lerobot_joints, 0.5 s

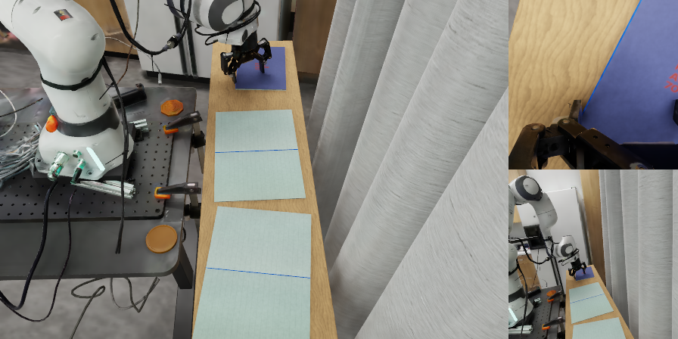R joints 44 23 -4 -146 -9 174 117, 351 304 25, 8 3 -100, 92 39 9, 87. Camera 340 -615 748, 2 62 -79, 100 -3 0
{"j1.pos": 44.2, "j2.pos": 23.0, "j3.pos": -3.7, "j4.pos": -145.7, "j5.pos": -8.5, "j6.pos": 173.9, "j7.pos": 116.6, "grip.pos": 99}

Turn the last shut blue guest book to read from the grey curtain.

{"j1.pos": 37.6, "j2.pos": 22.3, "j3.pos": -0.4, "j4.pos": -146.3, "j5.pos": -10.1, "j6.pos": 174.5, "j7.pos": 108.3, "grip.pos": 99}
